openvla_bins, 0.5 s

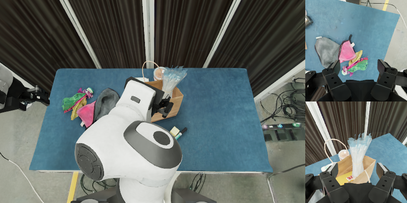R 11 -28 550, 35 -39 85, 89 43 -17, 74. L -409 12 589, 2 40 92, -97 22 -7, 72. Camera 885, -2 -39 -92

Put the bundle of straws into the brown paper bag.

128 128 127 128 128 128 223 128 128 128 128 128 128 216
